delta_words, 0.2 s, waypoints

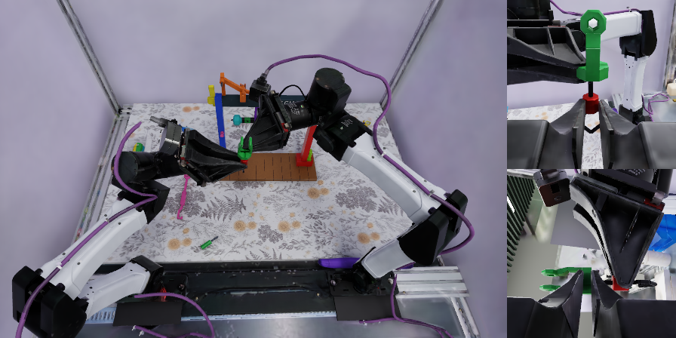R -4 433 360, -94 -3 -34, -8 99 12, 10. L -17 466 343, 94 -35 -4, 0 11 -99, 14. Camera 899, 2 82 57, 100 -2 0

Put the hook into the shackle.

R right 0 close 10 L left 2 up 2 near 2 tipaway 1 close 14
